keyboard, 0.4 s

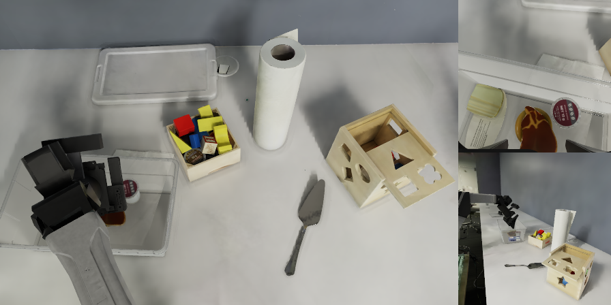R -266 685 289, -14 78 60, 98 4 18, 74. Camera 780, -1 86 51, 100 1 0

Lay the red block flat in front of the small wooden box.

> d60 r40 w57 i7 q4
